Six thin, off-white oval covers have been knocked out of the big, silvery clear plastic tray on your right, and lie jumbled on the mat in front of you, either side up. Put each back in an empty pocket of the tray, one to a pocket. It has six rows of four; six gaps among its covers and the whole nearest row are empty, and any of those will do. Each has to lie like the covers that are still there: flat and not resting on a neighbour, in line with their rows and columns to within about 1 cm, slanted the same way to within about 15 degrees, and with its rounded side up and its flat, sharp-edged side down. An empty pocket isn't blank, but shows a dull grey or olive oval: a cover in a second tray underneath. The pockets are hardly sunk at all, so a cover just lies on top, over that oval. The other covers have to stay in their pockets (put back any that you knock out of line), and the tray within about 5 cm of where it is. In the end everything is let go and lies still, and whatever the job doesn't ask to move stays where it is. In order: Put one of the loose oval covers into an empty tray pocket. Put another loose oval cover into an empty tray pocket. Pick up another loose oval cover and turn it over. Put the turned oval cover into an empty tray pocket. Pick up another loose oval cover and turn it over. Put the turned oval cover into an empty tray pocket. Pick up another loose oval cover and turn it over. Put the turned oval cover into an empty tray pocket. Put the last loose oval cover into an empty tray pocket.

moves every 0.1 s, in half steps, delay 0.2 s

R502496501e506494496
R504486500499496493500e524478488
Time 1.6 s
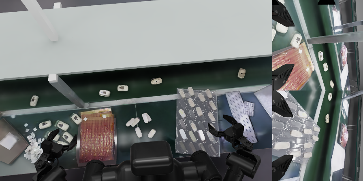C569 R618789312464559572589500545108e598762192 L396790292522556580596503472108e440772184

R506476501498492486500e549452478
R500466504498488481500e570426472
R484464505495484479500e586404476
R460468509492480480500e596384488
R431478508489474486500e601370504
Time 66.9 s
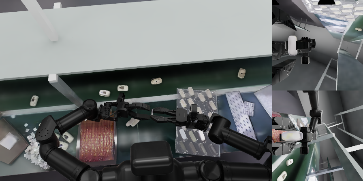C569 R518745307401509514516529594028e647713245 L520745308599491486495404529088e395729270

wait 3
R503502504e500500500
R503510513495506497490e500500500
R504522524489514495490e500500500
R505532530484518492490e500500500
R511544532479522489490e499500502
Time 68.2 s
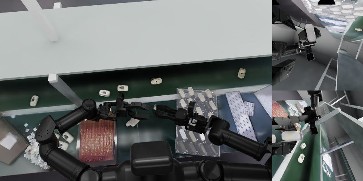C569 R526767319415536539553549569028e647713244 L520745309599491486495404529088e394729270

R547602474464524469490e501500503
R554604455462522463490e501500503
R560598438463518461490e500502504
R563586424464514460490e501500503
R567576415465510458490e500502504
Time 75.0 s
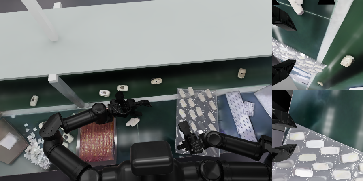C569 R574805271500600500594500533051e647713247 L511801325561579504568445549088e399731275

L432546461474484543500e509504509
L436534454474486538500e509504509
L444524452477488533500e509506509
L451516455477490529500e508506506
L461508458480492521500e508504506
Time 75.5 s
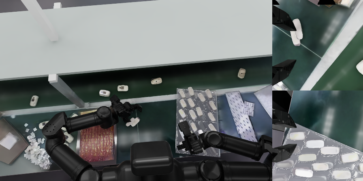C569 R574805271500600500594500533051e647713247 L494811316531595492573482566088e400732276

L473502469487494516500e503502504
L486500479491496509500e503502504
L498500490e502500501
hold
hold
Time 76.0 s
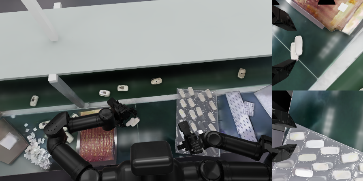C569 R574805271500600500594500533051e647713247 L487812310519597482571499570088e402733277

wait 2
L503510499498500499500
L505522498496500496500
L505530498494500495500
L503530499494498495500e504544482
L504528497e505548480
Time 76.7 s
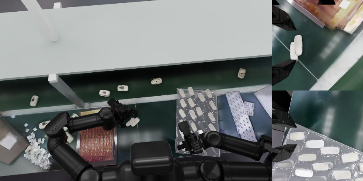C569 R574805271500600500594500533051e647713247 L488816309522596480571499570088e402735277

L508528493
L504516496
L504510497
L501510498e504524491
L501508498e504526488
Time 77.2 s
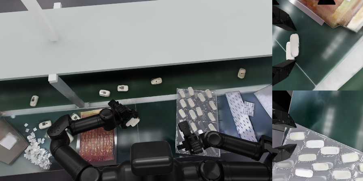C569 R574805271500600500594500533051e647713247 L489821309523595479571499571088e403742274

L504504497
L502500501500500500495
L500500500500500500495
L501500503502500501492
L501500503502500501492
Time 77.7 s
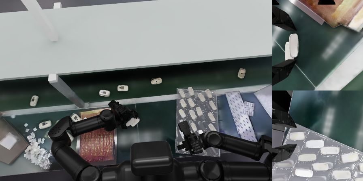C569 R574805271500600500594500533051e647713247 L489822308523595478571499571085e403744273

L501500498500500500492
L500500500500500500492
L498502499500500500492
L498502499500500500492
L498504499500500500492
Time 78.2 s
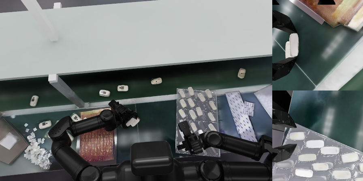C569 R574805271500600500594500533051e647713247 L490821309523595479571498571075e403744273

L498504499499500502492
L496506498499500502492
L496506498500500500495
L496506498500500500506
L496498498
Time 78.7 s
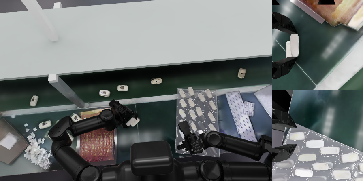C569 R574805271500600500594500533051e647713247 L490821309523595479571498570073e403744273

L496490498
L498480499
L500474500
L501472503e499504497
L499472502e500506496
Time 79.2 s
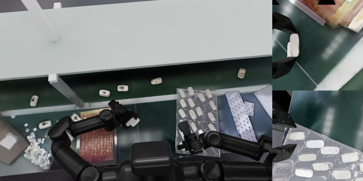C569 R574805271500600500594500533051e647713247 L489818308523595479571499570073e403744273

L501472503
L501474503
L501482503
L499492502
hold
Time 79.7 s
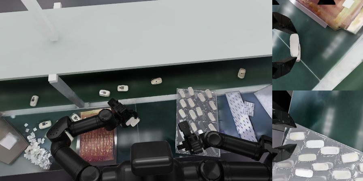C569 R574805271500600500594500533051e647713247 L490813308523595479571498570073e403743273

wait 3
L503498504e501500503
L511498514504502496500e501498503
L521498529512504490500e499496502
L530498542519506485500e497496501
L538494548523508480500e497494501
L546490552525512477500e497494501
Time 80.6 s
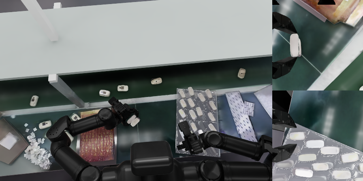C569 R574805271500600500594500533051e647713247 L495811315531594488573484567073e402742273

L554482554528514471500e497492501
L559474552530514468500e496490503
L563464545529516465500e496490503
L564454532528520462500e498490504
L563446521527520460500e496490503
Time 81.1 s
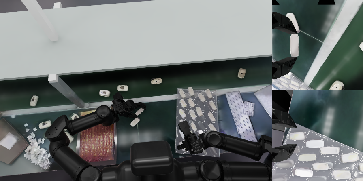C569 R574805271500600500594500533051e647713247 L510805327555583504571451550073e402740274

L557438506523522458500e496490503
L549432491520524456500e496488503
L539426479515522456500e495488502
L528426467510522458500e496490500
L516424459506524456500e497490501
